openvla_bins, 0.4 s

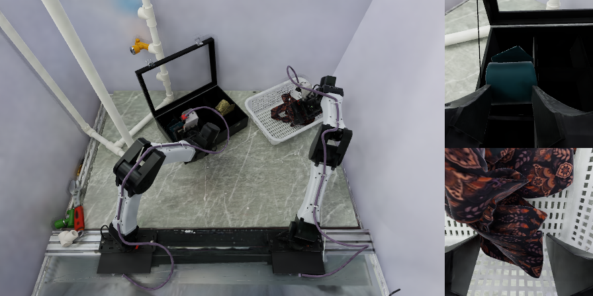R 374 -141 1140, -27 8 96, 85 -45 28, 88. L -180 -75 1053, -62 -57 54, 78 -48 40, 51. Camera 969, 2 -50 -86

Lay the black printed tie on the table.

128 128 128 128 128 128 255 128 128 129 127 128 128 117
